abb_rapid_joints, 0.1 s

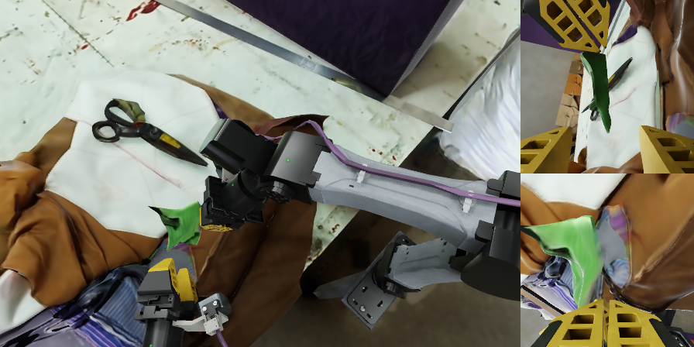R joints 20 87 70 -44 -30 71, 312 -29 179, 23 61 -76, -61 -52 -60, 0. L joints -15 62 20 27 32 81, 293 65 172, 66 -72 -22, -36 -4 -93, 45. Camera 152 3 759, 26 -26 -93, -71 -71 0
T_ROB_R: MoveAbsJ [19.7,86.5,70.1,-44.4,-29.8,71.3], vmax, fine, tool0;
T_ROB_R: g_MoveTo 0.1;
T_ROB_L: MoveAbsJ [-14.5,62.2,19.6,27.1,32.0,80.8], vmax, fine, tool0;
T_ROB_L: g_MoveTo 45.3;

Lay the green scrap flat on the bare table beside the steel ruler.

T_ROB_R: g_MoveTo 0.0;
T_ROB_L: MoveAbsJ [-16.6,66.2,20.9,30.6,30.0,78.7], vmax, fine, tool0;
